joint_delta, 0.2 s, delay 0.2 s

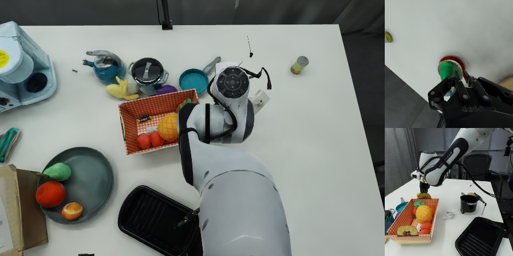R joints -6 49 -6 -88 0 155 -48, 767 -153 38, 29 -12 -95, -59 76 -28, 22. Camera 450 0 782, 29 -3 -96, -11 -99 0

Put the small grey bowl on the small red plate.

R503480499483499496501501
